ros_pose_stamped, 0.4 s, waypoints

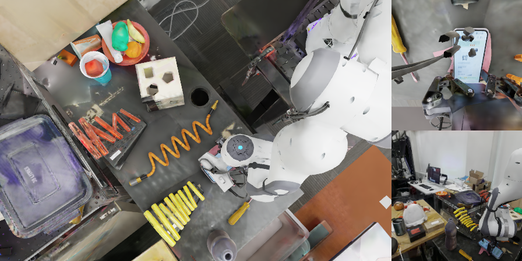R 430 80 9, -1 1 -100, 1 -100 -1, 79. Camera 584 72 1186, -10 -12 -99, -78 62 0
pose: {position: {x: 0.4301, y: 0.0796, z: 0.0090}, orientation: {x: -1.000, y: -0.007, z: 0.004, w: 0.005}}
gripper: {position: 0.0791}

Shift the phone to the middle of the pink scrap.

pose: {position: {x: 0.4326, y: 0.0795, z: 0.0070}, orientation: {x: -1.000, y: -0.007, z: 0.000, w: 0.000}}
gripper: {position: 0.0844}
